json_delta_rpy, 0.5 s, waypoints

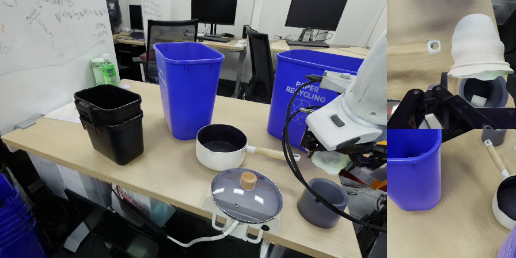R 345 54 152, 18 -44 -88, -94 -35 -2, 75. Camera 265 527 459, 65 -54 -54, -62 -78 3

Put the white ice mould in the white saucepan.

{"arm": {"position": {"x": 69.4, "y": 10.6, "z": 5.7}, "rotation": {"roll": 7.3, "pitch": -5.1, "yaw": -33.2}, "grip": 0.75}}
